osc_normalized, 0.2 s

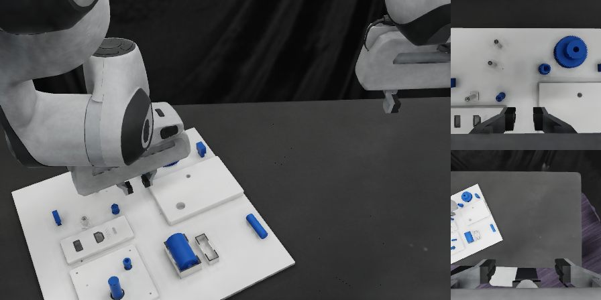R 335 -258 315, 3 1 -100, -3 -100 -2, 78. L 459 145 64, 1 0 -100, 39 -92 1, 23. Camera -123 48 706, 71 -7 -70, -10 -99 0

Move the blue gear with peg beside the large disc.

[0.000, 0.000, 0.000, 0.000, 0.000, 0.000, -1.00, 0.246, -0.046, -0.031, 0.000, 0.000, 0.000, 0.38]
